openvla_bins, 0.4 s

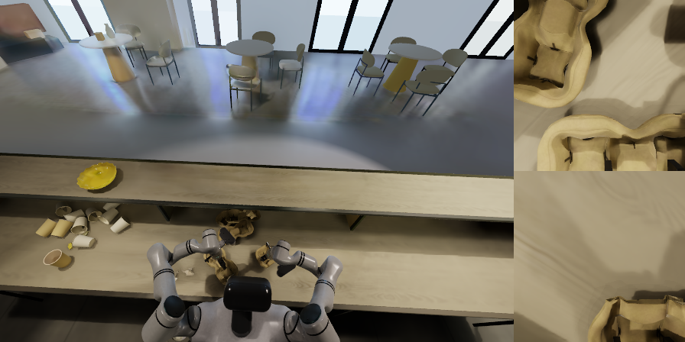R 55 481 1097, -16 45 88, -85 38 -35, 49. L -197 491 1043, 0 65 76, 67 57 -48, 64. Camera 1188, 2 -66 -75

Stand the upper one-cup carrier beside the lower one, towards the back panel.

128 128 128 128 128 128 221 89 89 107 127 145 112 254
